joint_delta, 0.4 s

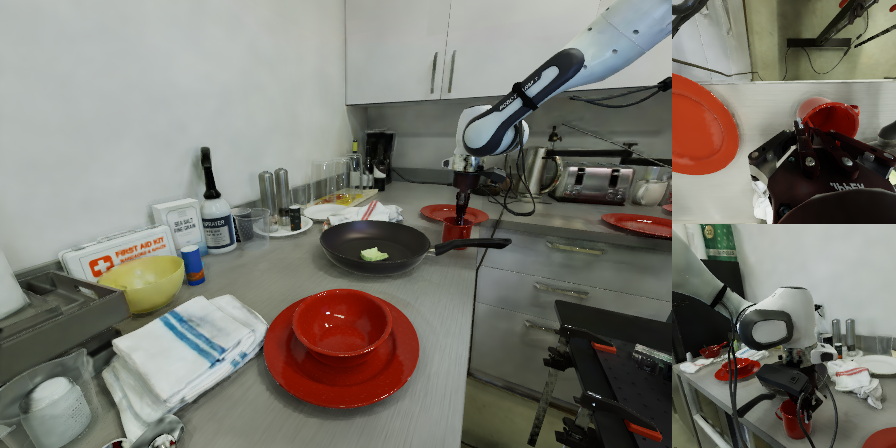R joints -56 14 22 -122 -6 135 -30, 469 -317 67, 0 3 -100, 0 100 3, 5. Camera 419 585 356, 46 -82 -34, -87 -48 -1

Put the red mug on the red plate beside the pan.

R496451506510521448486495
